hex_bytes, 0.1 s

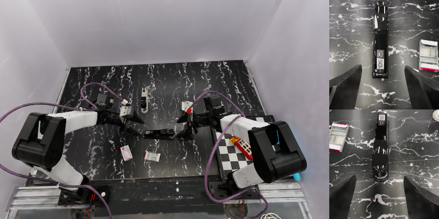R 45 743 385, -92 39 5, 6 2 100, 66. L -123 747 390, 95 31 -6, -6 -3 -100, 62. Camera 835, -2 84 55, 100 2 0

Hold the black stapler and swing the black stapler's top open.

7C880C8847E68097F8482800800800800800800542
